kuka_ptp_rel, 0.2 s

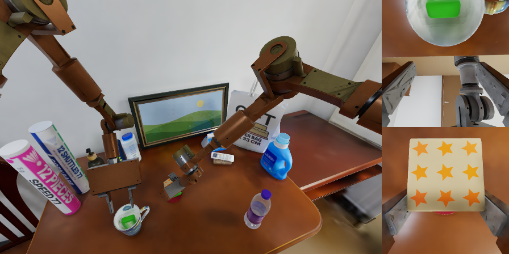R joints 10 108 -32 -78 62 40 95, 463 77 76, 38 32 -87, 64 -77 0, 52. L joints -44 94 -113 112 -33 50 -18, 330 237 180, -60 -18 -78, 28 -96 0, 57. Base. Camera 71 2 716, 79 0 -61, 0 -100 0

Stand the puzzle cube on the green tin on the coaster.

R: PTP_REL {A1 -2.72, A2 -1.90, A3 3.30, A4 -0.10, A5 -2.01, A6 3.09, A7 -2.69}
R: GRIP(41.1)
L: GRIP(56.1)
